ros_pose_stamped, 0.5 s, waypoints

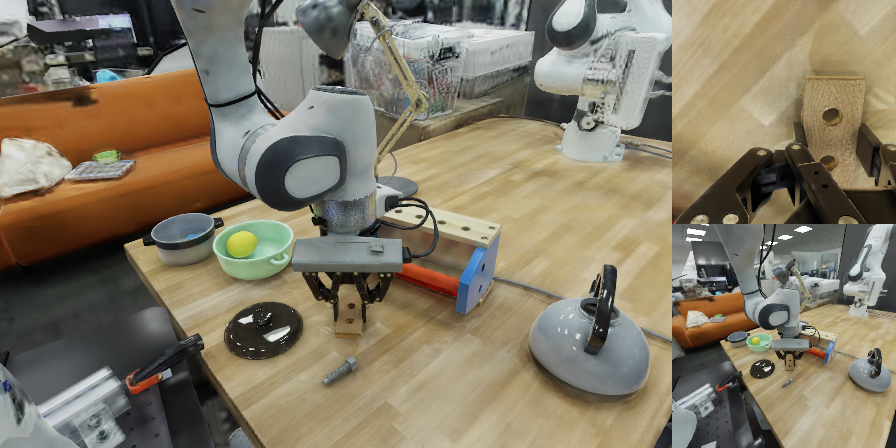R 438 83 13, 0 -1 -100, -79 61 -1, 40. Camera 175 -340 446, 44 76 -48, 85 -52 -5
pose: {position: {x: 0.4379, y: 0.0834, z: 0.0125}, orientation: {x: -0.440, y: 0.898, z: -0.004, w: 0.001}}
gripper: {position: 0.0402}

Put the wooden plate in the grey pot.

pose: {position: {x: 0.4384, y: 0.0841, z: 0.1055}, orientation: {x: -0.436, y: 0.900, z: -0.004, w: 0.000}}
gripper: {position: 0.0000}
